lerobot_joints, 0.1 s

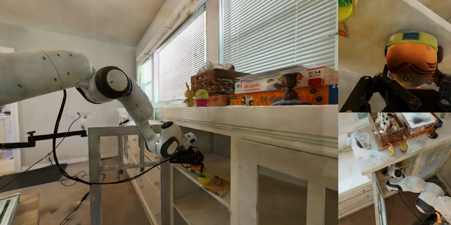R joints 10 67 -7 -80 11 187 -18, 838 53 39, 65 -1 -76, -22 96 -20, 78. Camera 176 -477 388, 65 76 -4, 76 -65 -2
{"j1.pos": 10.4, "j2.pos": 67.0, "j3.pos": -7.2, "j4.pos": -79.5, "j5.pos": 11.3, "j6.pos": 187.4, "j7.pos": -18.1, "grip.pos": 89}

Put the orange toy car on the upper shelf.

{"j1.pos": 10.5, "j2.pos": 67.1, "j3.pos": -7.4, "j4.pos": -79.4, "j5.pos": 11.3, "j6.pos": 187.3, "j7.pos": -18.1, "grip.pos": 100}
